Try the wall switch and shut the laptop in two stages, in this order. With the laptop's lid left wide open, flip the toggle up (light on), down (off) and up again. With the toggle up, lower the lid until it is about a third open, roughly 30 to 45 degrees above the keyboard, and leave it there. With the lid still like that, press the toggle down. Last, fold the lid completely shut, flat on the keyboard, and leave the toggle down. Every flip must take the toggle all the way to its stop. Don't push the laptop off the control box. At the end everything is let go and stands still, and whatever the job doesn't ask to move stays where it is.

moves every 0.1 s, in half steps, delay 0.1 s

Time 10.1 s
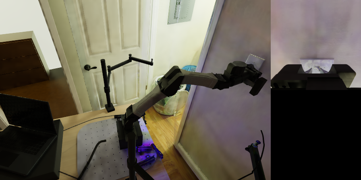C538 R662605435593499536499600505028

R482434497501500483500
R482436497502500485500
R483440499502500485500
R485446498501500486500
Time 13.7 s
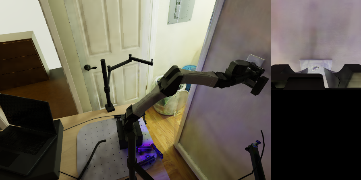C538 R661605433593505536495600499060

R499502510
R499504510
R500504507
hold
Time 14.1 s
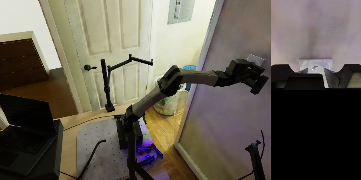C538 R661606435593507537493600499060

R502498496
R501496495
R502496496
R502496496
R501496495
R502496496
R501496497
R501496497
R501496497
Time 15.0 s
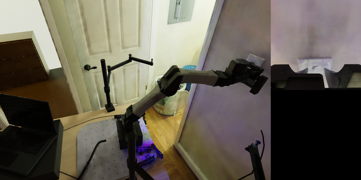C538 R661606435593507536492600499060

R501496497
R499496498
R499496498
R499496498
hold
R504506500499500503468
R507516500497500507468
R509528504495500508481
R509544504494500513500
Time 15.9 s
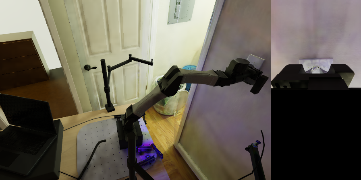C538 R661604435593506536494600500025

R512564504492500519505
R510566505492500519500
R507554503491500517500
R499558503491500517500
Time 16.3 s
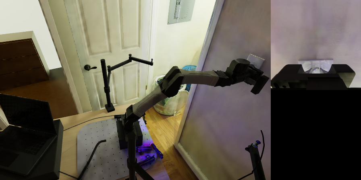C538 R662605435593506536493600500028

R496560500491500520500
R490564499491500520500
R488566496491500520500
R489566497491500520500
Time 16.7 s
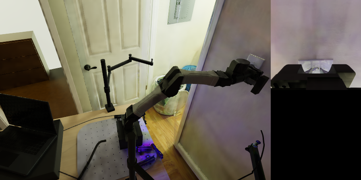C538 R662606435593506536493600500029

R489562497491500520500
R490562499490500522500
R490562499490500522500
R492560498490500522500
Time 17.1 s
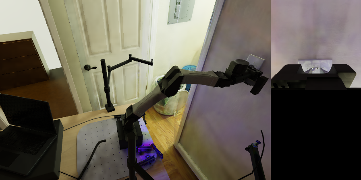C538 R662606435593505536494600500030

R492560498490500522500
R493558500492498521500
R495554499492498519500
R496544500494498518500
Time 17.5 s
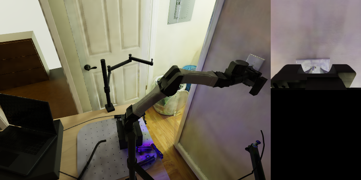C538 R661609434593509536491600498029

R497534502497498514500
R498530504497498511500
R499528503499498510500
R501526502499500510500
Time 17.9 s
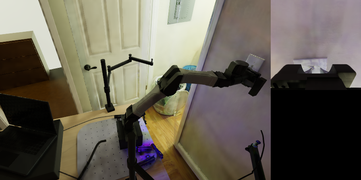C538 R661610434593512535489599497030

R501526502498500508500
R504494502503498501500
R508460505508498490500
R501436502512498481500
